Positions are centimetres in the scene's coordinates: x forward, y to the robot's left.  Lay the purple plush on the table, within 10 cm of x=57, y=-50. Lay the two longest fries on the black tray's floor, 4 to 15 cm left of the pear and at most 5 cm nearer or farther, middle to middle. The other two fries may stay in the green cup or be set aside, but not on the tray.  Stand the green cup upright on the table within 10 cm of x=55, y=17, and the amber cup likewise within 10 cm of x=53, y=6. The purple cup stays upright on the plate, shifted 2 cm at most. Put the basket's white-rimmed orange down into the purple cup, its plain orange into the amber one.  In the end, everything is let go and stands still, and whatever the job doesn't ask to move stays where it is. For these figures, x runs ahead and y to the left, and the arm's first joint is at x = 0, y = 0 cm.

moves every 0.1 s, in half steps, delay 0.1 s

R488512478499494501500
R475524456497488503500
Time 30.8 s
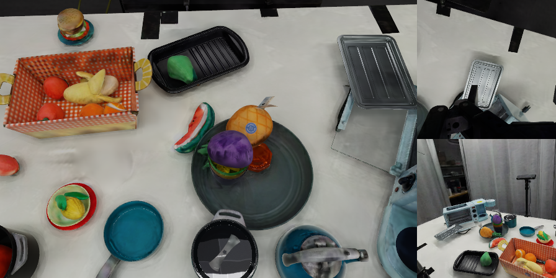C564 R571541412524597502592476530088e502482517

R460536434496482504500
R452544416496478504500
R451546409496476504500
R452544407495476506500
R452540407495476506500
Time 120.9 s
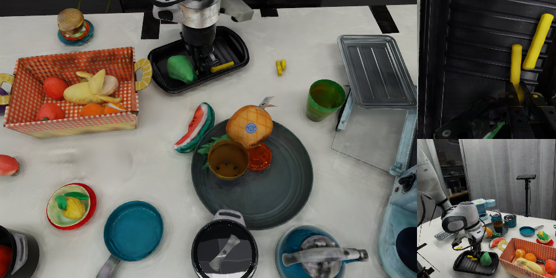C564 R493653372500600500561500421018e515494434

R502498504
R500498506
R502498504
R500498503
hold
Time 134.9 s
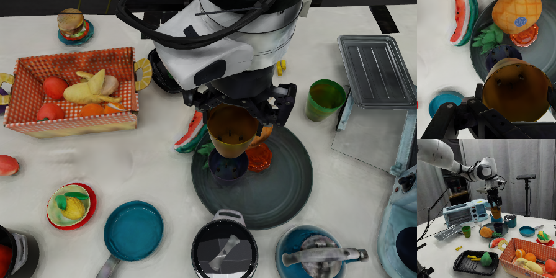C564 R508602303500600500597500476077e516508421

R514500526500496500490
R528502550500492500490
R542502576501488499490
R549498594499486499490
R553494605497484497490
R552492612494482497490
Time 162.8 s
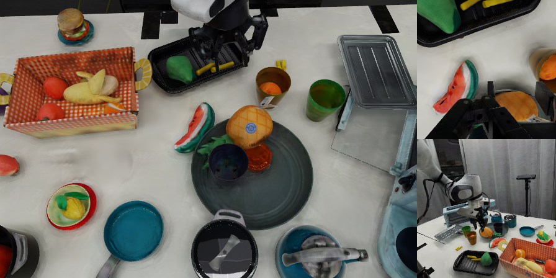C564 R507620348514599498598487515053e507486446

R413486480502498486512
R413488477504498484509
R411492476504498484500
R410498471504498484500
R408502470504500484500
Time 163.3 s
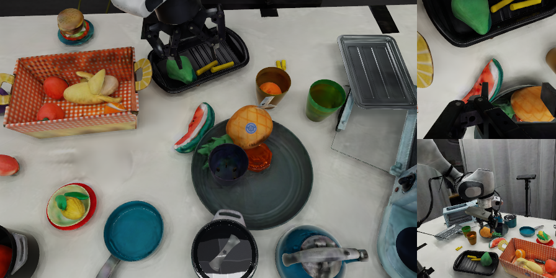C564 R490616347522597497596479516065e501487445

R409504469504500484500
R408504467504498484500
R408504467502498483500
R405504467502498483500
R404506469502498483500
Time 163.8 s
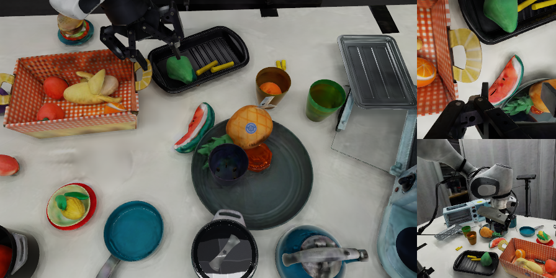C564 R474614345531595496594470516065e494490442

R402506467504498484500
R402512467504498484500
R404516466502500483500
R404526466504500484500
R402532467504498484500
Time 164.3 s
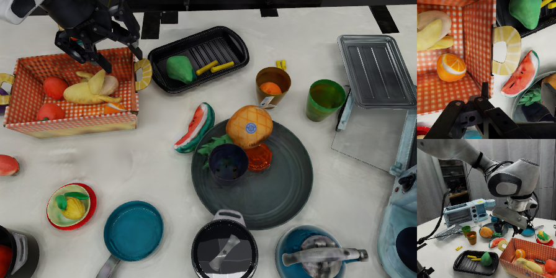C564 R457613343539592495591462516065e486496437

R428530472504498490500
R434536472504498493500
R442536474504498496500
R445536477
R455530484
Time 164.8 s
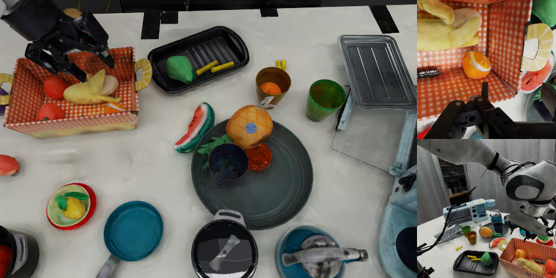C564 R445617340542591496590459517065e479503432

R458530486
R463528487
R464528489
R467528492
R469528493
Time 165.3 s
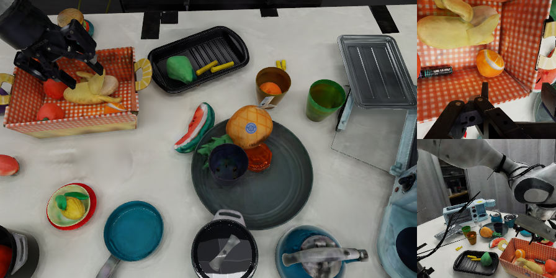C564 R440619338542590495590459517065e476508430

R470528494
R470526494
R470526494
R476522497
R481520497
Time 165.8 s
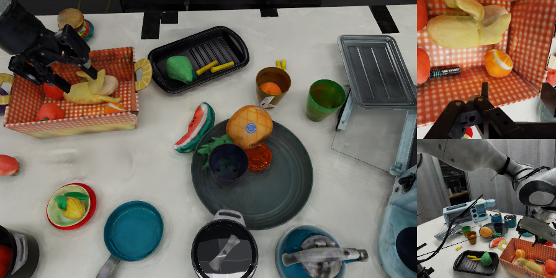C564 R437621338543590495589459517065e474510429

R486518498
R487516499
R489516500
R489516500
R487514499
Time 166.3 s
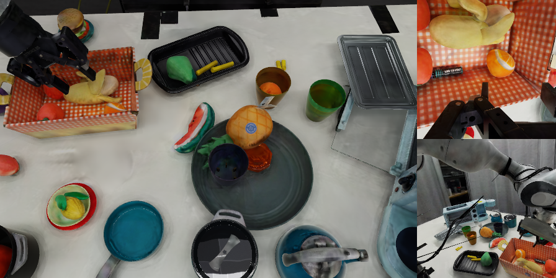C564 R437622337543590496589458517065e473512428

R490512499
R492506500
R496502502
hold
R500496503
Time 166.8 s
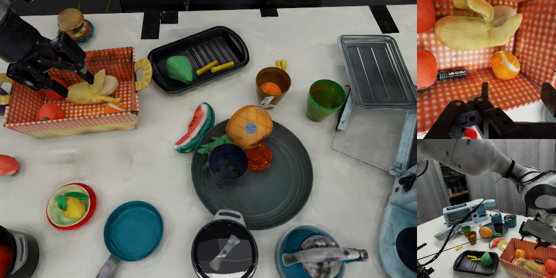C564 R435624337544590497589457517065e472514427

R503496503
R503496503
R504496501
R504496501
R504496501
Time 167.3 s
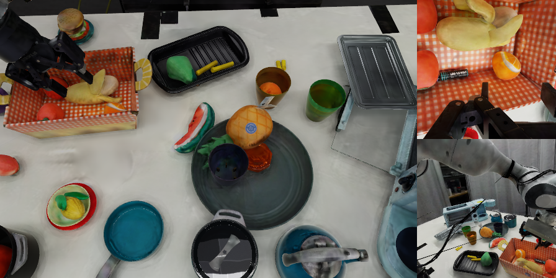C564 R435624337543590498589458517065e472514427

R504496501
R504496501
R504496501
R503498503
R503498503
R503500503
R502500504
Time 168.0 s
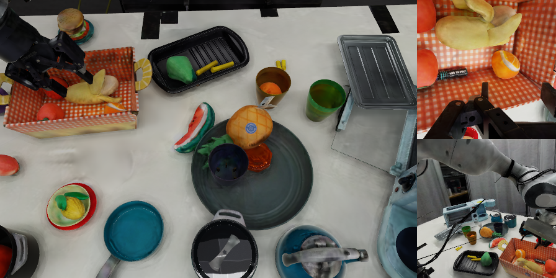C564 R435623337543590498589458516065e472514427

R502500504
R502502504
hold
hold
hold
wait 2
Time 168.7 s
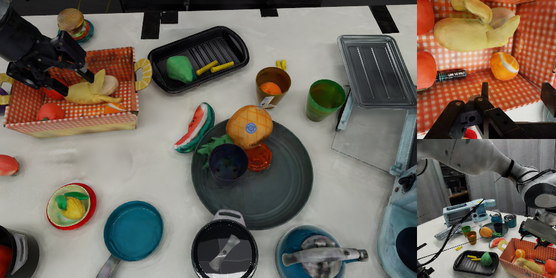C564 R436624338544590498589457516065e472514427

hold
R508522497
R517546496
R527566495
R529580489
R518566486
R515564484
R511558483
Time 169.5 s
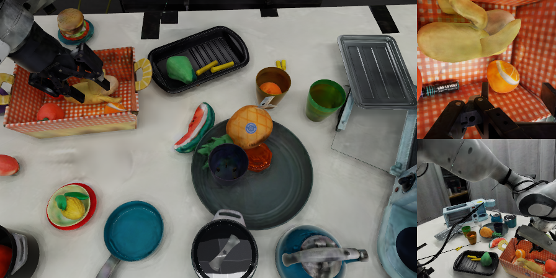C564 R441633339544590500589457516065e473515425

R511556483494502500500
R506546481494502500500
R506542481494502500500
R505538480494502500500
R505536480493502499500
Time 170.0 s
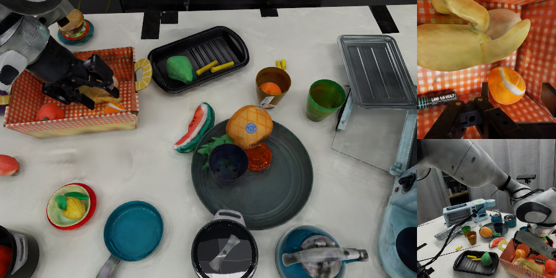C564 R444639339543590501589457516065e473517424

R505534480493502499500
R505534480493502499500
R505534480493502499500
R505534480492502500500
R502530480492502500500
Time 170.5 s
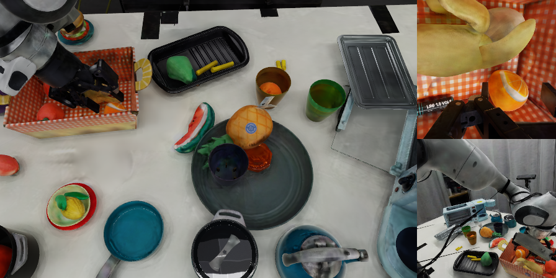C564 R445643339543590501589457516065e473518423

R499524480493502499500
R496520480493502499500
R496516480493502499500
R495516479493502499500
R495516479493502499500
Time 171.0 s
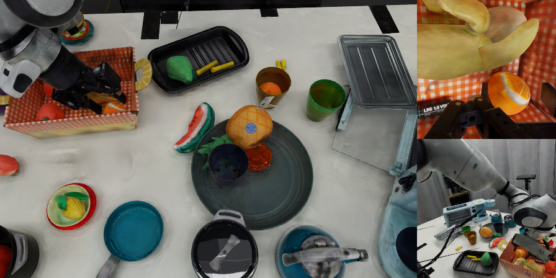C564 R446644339543590500589458515065e474519423

R496516483493502499500
R495512487
R495506490
R495500493
R496496496
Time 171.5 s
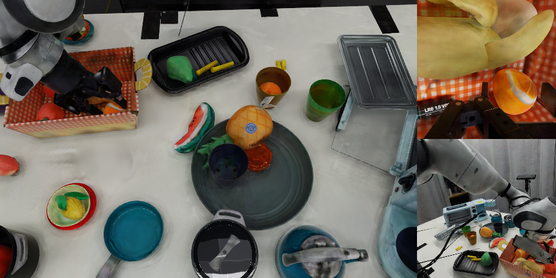C564 R446646337543590497589458516065e473520422

R497496497
hold
hold
hold
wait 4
R501498501501498499460
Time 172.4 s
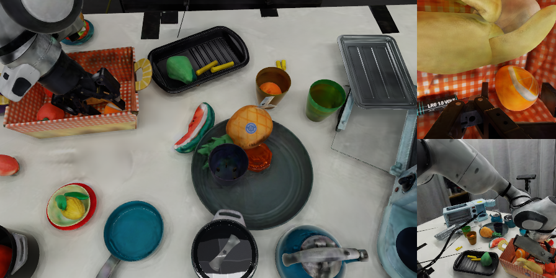C564 R445646336543590496589458516065e473520422

R501498501501498499460
R501498501501498499460
R500500503501500499460
R500500503501500501460
R500500503501500501460
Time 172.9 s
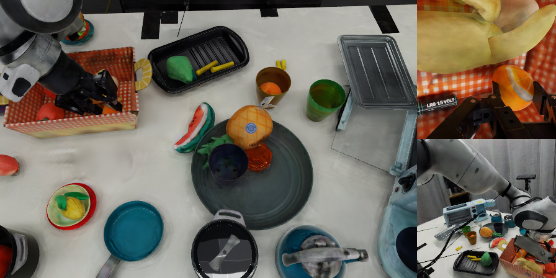C564 R445646336543590497589458516041e473520422

R501500501501500501460
R501500501500500500460
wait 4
R489476503
R478454504
R466428504
R461408505
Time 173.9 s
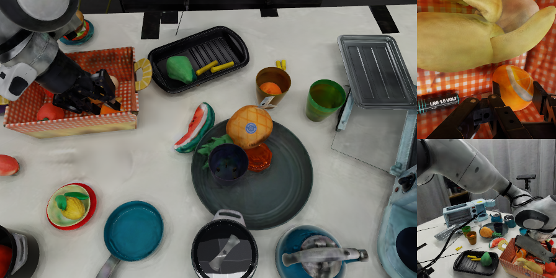C564 R443643336543590497589458516041e473519423

R462394506
R465392509
R476392511
R486394512
R495424512
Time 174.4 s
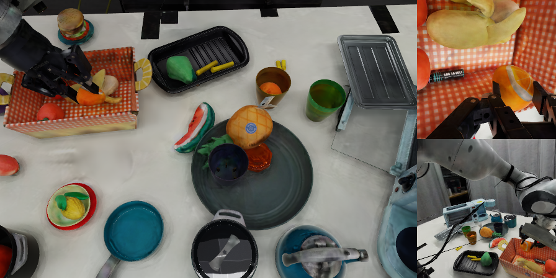C564 R437625336544590496589457518041e473515426

R498452511
R498478511506502503490
R498494511506502503490
R498498511506502503490
R498496509
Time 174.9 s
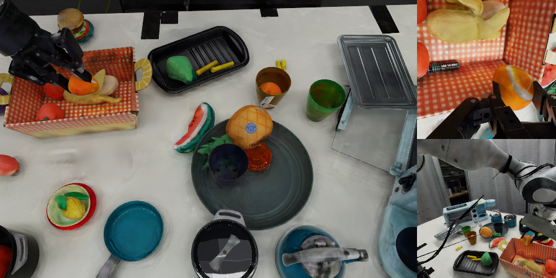C564 R437619336544590497589457517041e473512428

R499496507
R502494504
R503494503
R503494500
R501496501
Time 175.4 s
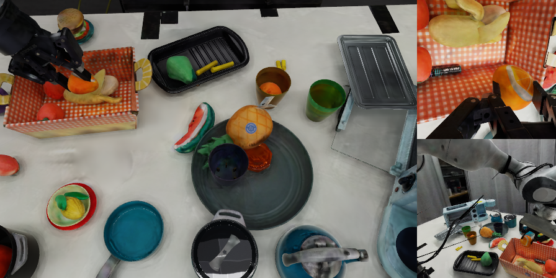C564 R437619337543590498589458516041e473511428

hold
hold
hold
hold
hold
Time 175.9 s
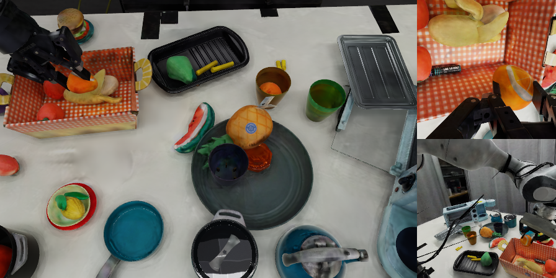C564 R437619337543590498589458516041e474511428

R524486492
R544470481
R565460470
R578458465500500506490
R583468462500500511490
R583480462501500517490
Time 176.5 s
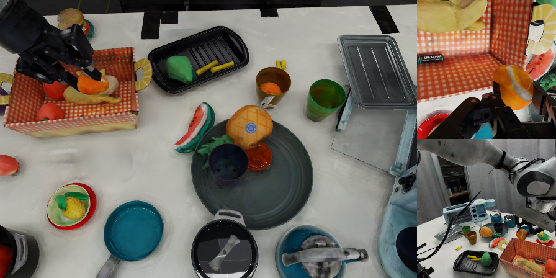C564 R448613332543590498589458517041e478508428

R580494460500500521490
R579504458498502523490
R577510457498502523490
R575512457498502523490
R573512456498502523490
